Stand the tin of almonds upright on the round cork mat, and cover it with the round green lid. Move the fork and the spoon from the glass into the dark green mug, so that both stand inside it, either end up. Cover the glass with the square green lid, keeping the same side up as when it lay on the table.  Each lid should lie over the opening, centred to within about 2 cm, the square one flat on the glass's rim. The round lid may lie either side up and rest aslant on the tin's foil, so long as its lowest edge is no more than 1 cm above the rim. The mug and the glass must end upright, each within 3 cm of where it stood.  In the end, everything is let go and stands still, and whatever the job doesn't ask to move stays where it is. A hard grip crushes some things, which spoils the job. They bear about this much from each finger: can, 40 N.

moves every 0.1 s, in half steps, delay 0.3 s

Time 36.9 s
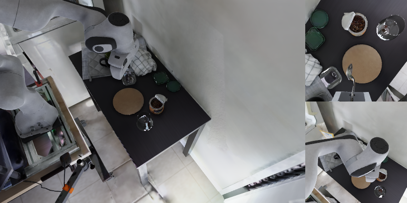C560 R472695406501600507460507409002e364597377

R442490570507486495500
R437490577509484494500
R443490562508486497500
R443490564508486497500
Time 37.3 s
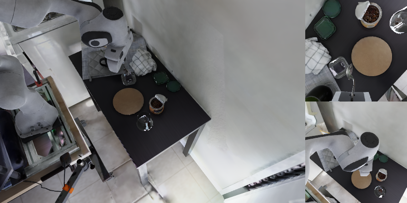C560 R467695417501599511467511406002e362597378

R442490566508486497500
R439490576509484494500
R447492561507486495500
R443492564507486495500
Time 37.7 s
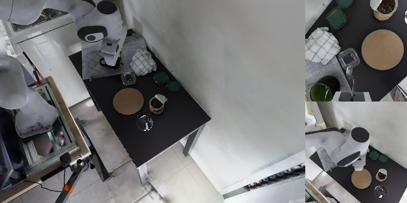C560 R461695428501599514473514405002e359596378

R442492566508484497500
R439490574508484497500
R447490559506486497500
R447492561507486495500
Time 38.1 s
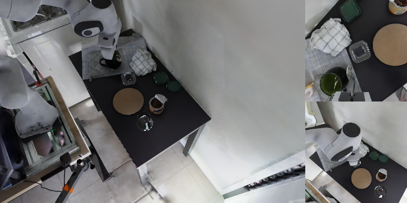C560 R455694438502598518480518404002e358596379

R445492563507484495500
R441494574510482496500
R448494557508484497500
R457522547506488497500
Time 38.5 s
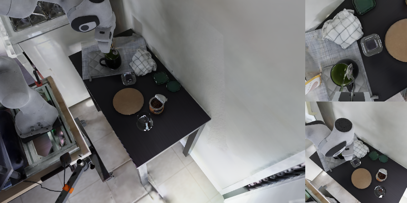C560 R449694449501598521488521403002e357596380

R464548538504492497500
R469564533504494497500
R476578526
R485584519
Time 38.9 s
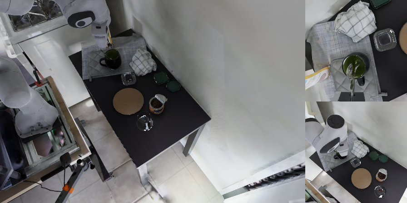C560 R443694458501597525495525403002e357596381

R490594512
R493600509
R493574509
R492576513
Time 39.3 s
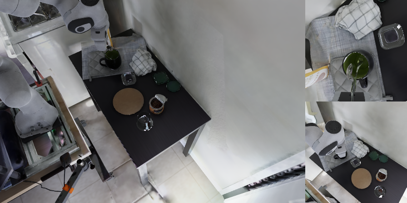C560 R440704461502597526496526404002e361597384

R493572517
R491558518
R491558518
R493552517
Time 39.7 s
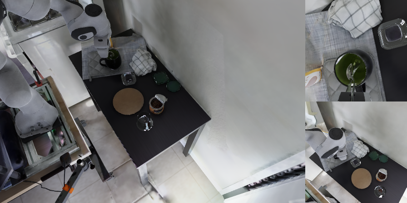C560 R441717462502597526496526403002e368599390

R493548517
R493544517
R495536519
R497524519
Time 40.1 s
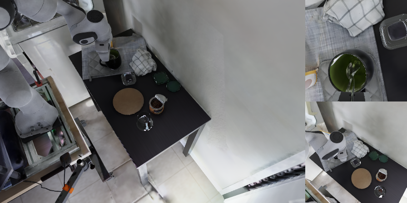C560 R440725463502597526496526403003e373601394

R497518519
R497516517
R497518517
R496522515
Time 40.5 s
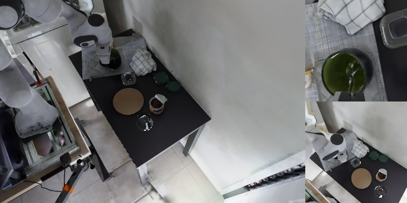C560 R440730463502597525496525403003e376602397

R496522515
R498516514
R498510514
R498506514
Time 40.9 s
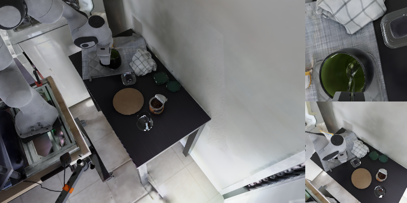C560 R440732463502597525496525403003e378603398

R498502514
R498502514
R498502512
R499502508
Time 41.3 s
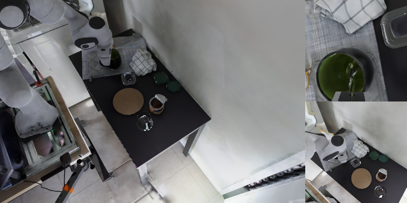C560 R440733463502597525496525403002e379604399

R501502504
hold
hold
hold
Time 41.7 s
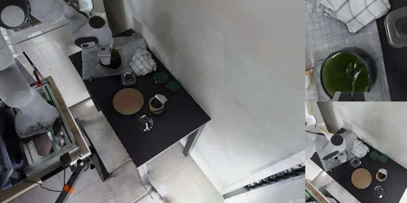C560 R440733465501597526497526403002e379604400

hold
R500500498500500500524
R500500498500500500524
R500500498500500500516
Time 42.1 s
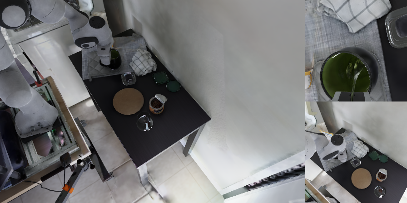C560 R440734465501597526497526403002e379604400

hold
hold
hold
hold
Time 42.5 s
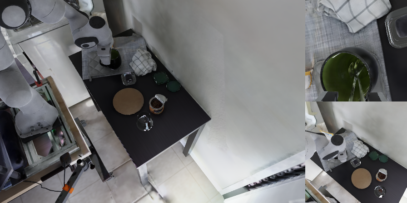C560 R440734465501597526497526404026e379604400

hold
R499476492
R500452486
R505416467498498500505
R510382448498498502505
R527394427494496501505
R539420413490496500500
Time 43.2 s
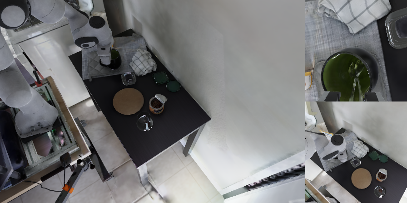C560 R440732465502596526497526404024e378603399

R544456404488496500500
R545484404486494500500
R548498407484492503500
R551498411484490503500
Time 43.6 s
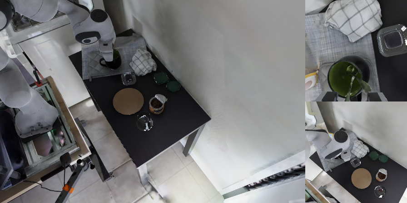C560 R445720459501596526500526404028e372600392

R556496416486490502505
R562494419486490500505
R564498419486490500500
R566502421486492502500
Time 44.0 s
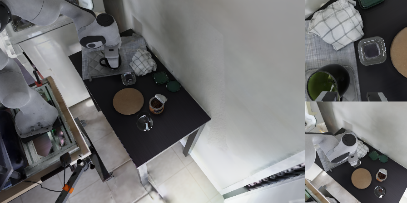C560 R453719446501598521502521402028e372599389

R566504421484492503500
R566506421484490503500
R568506420484490503505
R568504420485490504505
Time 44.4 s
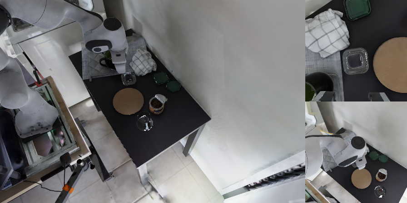C560 R463718433502599517506517402032e375600387

R568504418485492504500
R570502418484492503500
R570502418484492503500
R568502418484490503500
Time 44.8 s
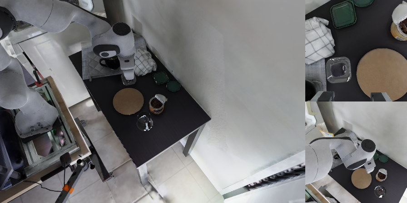C560 R473718422501599512510512401035e380601386

R566510419484490503505
R568518418484490503505
R566524419483492505500
R563540423486494504500
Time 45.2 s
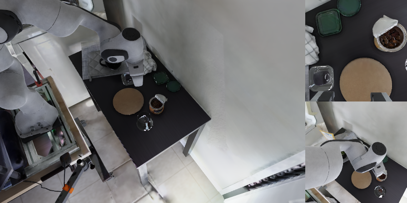C560 R483718411502600508514507401036e385603386

R560552430488496504500
R556562434490498504500
R553570439492498503500
R552576445494500503500
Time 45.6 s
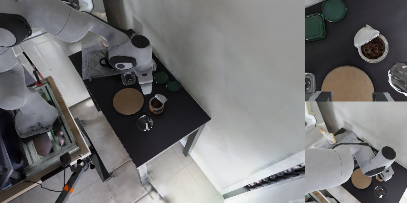C560 R492722401502600504517503402039e392607386

R547576452
R537558466
R534548472
R529536477
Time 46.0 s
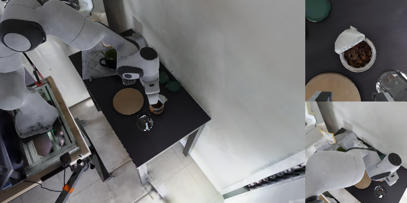C560 R498732392500600501518501402039e401612386

R527530480
R523526482
R522522484
R518520487
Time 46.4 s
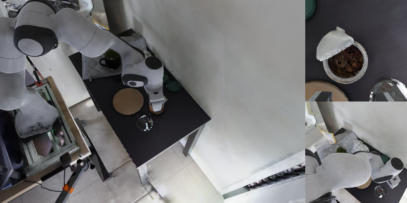C560 R502740388500600500518500402039e408618386

R517516489
R517516489
R515514490
R515514490
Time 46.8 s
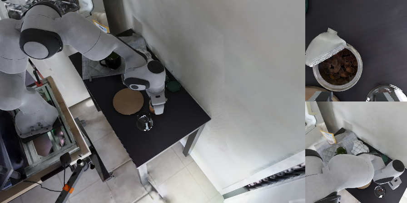C560 R504744385500600500518500402039e411621386

R513510492
R511504494
R510500496
R508498499
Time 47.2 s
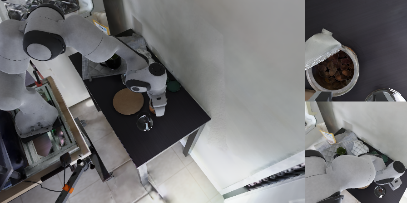C560 R505746384500600500518500402039e413622386

R506498499
R506498497
R506498497
R504500497
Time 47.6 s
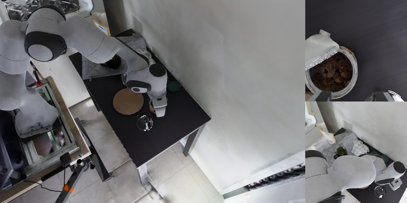C560 R506747384500600500518500402039e414623386

hold
hold
hold
hold
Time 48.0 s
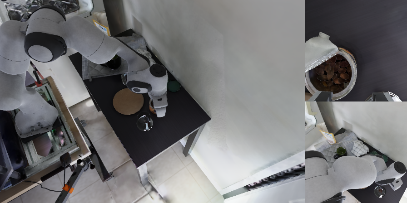C560 R506746384500600500518500402039e414623385

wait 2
R502510500
R506524501
R511542502500500500495
R512554502500500500495
R516558501
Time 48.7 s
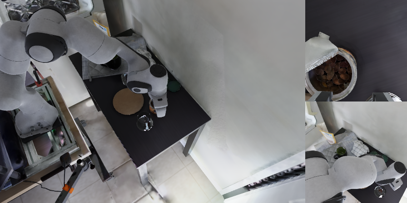C560 R506747384500600500518500402039e414624385

R514544500500500498506
R512536500
R510526500
R508522501
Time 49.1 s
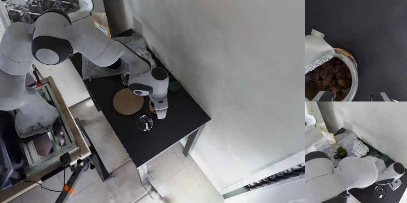C560 R507754384498600500518500402033e417628386

R508520501
R506520501
R506520499
R506520499
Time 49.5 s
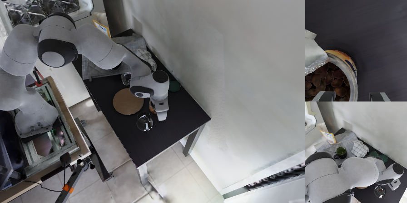C560 R508758384498600500518500402033e420631386

R506516499
R506510499
R506504501
R506500501
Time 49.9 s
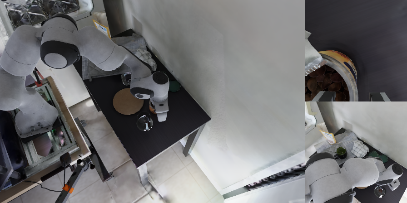C560 R508761384498600500518500402033e421633386

R506500501
hold
hold
hold
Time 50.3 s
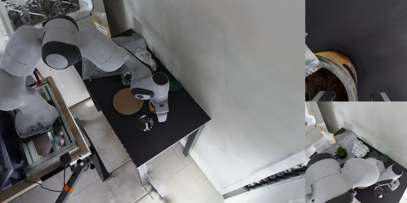C560 R508762384498600500518500402033e422634386

hold
R498500500500500500475
R498500500500500500475
R498500500500500500487
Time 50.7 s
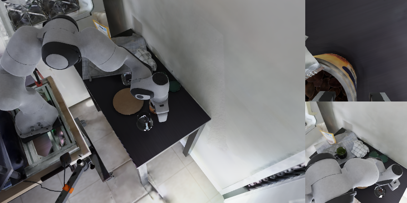C560 R509762384500600500518500402033e422634386

hold
hold
hold
hold
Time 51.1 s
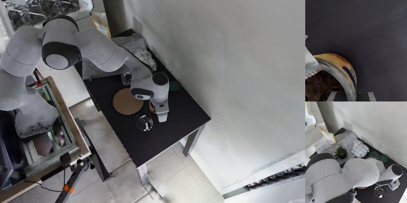C560 R509762384500600500518500402010e421633386

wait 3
R498474500
R498446500
R471412509
R444378515
R411386524500504502500
R387404528498508502500
R373430530497512505500
R396454521496512503500
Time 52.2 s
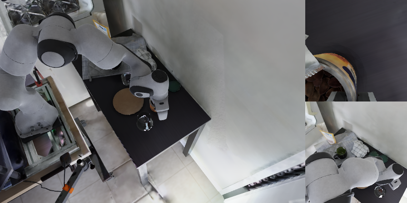C560 R508755385502600501518501402010e418629386

R400470518496514501500
R403478515496518501500
R396480519496522501500
R413480516496518499500
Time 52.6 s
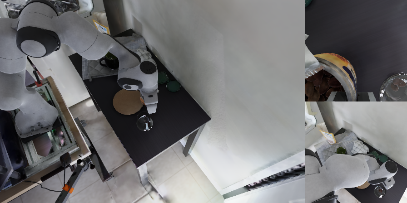C560 R495747390500600502515502401010e408618387

R410480518496516499500
R406484521498514498500
R398488522498514498500
R416488517498512498500
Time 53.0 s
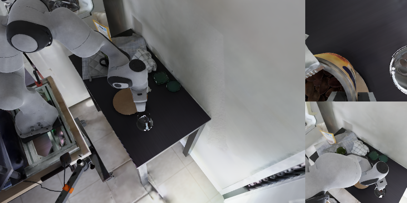C560 R483747393500600501508501400010e403614388

R431504513498508498500
R451516508498506498500
R462526506
R471530507
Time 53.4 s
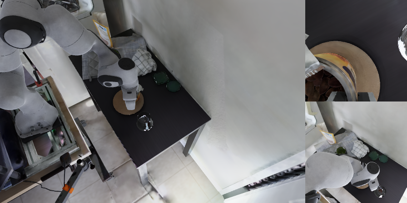C560 R473749396500600501504501400010e399611389

R477532510
R483530509
R487526508
R491522506
